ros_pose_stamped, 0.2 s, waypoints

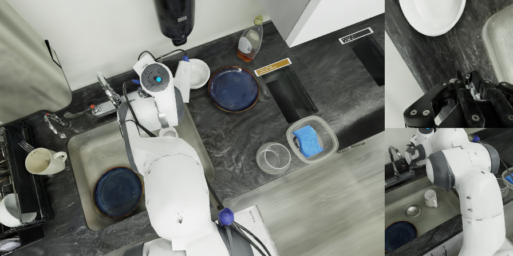R 786 -146 97, 43 -5 -90, -81 42 -41, 23. Camera 359 -116 884, 26 -10 -96, -36 -93 0
pose: {position: {x: 0.7861, y: -0.1462, z: 0.0966}, orientation: {x: -0.520, y: 0.825, z: -0.140, w: 0.170}}
gripper: {position: 0.0234}

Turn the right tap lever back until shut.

pose: {position: {x: 0.7975, y: -0.1481, z: 0.0977}, orientation: {x: -0.528, y: 0.817, z: -0.148, w: 0.179}}
gripper: {position: 0.0229}
